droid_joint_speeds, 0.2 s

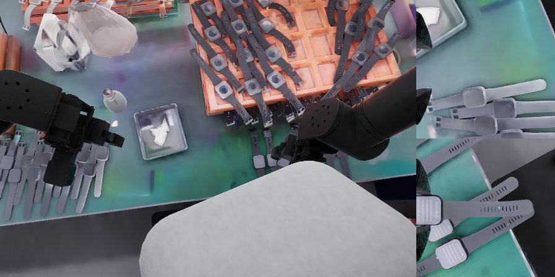R joints -117 -28 165 -133 -7 24 22, 262 -215 58, 0 1 -100, 47 88 1, 38. L joints -86 63 -99 -104 -51 -61 -48, 374 276 135, 7 0 -100, 39 92 3, 46. Camera 150 30 886, 25 -3 -97, -14 -99 0

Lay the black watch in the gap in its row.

[-0.03, 0.07, 0.11, 0.04, 0.18, -0.16, -0.02, 0.78, 0.00, 0.00, 0.00, 0.00, 0.00, 0.00, 0.00, 0.50]
